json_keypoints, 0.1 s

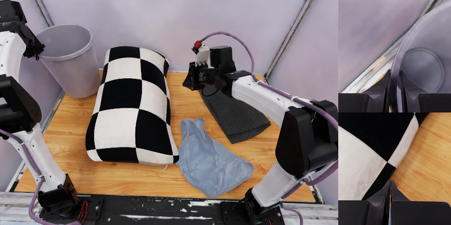R 429 -75 211, 63 63 -45, 60 -77 -24, 0. L 511 538 280, 63 56 -54, 71 -70 11, 10. Camera -124 -25 712, 62 1 -78, 3 -100 1
{"right": {"points": [352.9, -151.0, 264.2, 422.9, -67.5, 213.0, 434.8, -82.8, 208.3]}, "left": {"points": [435.5, 471.3, 344.6, 522.1, 527.9, 281.9, 500.9, 548.9, 278.8]}}

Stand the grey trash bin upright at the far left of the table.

{"right": {"points": [352.0, -151.5, 261.9, 421.8, -68.5, 209.8, 433.7, -83.8, 205.0]}, "left": {"points": [437.9, 480.3, 332.1, 518.0, 537.2, 262.5, 503.9, 551.2, 260.6]}}
